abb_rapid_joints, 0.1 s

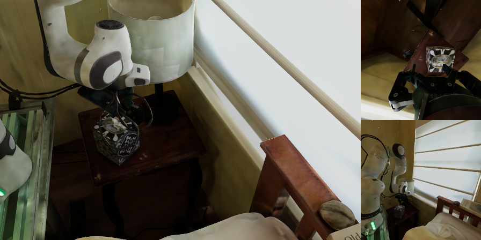R joints 25 22 -3 -157 -27 178 10, 315 173 -85, -2 -2 -100, -65 76 0, 88. Camera 336 -569 682, 14 68 -72, 98 -21 0
MoveAbsJ [25.4,22.0,-2.9,-156.7,-27.4,177.6,10.2], vmax, fine, tool0;
g_MoveTo 88.2;

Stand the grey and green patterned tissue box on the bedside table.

MoveAbsJ [23.5,18.4,-1.4,-159.3,-28.1,177.5,8.5], vmax, fine, tool0;
g_MoveTo 87.9;
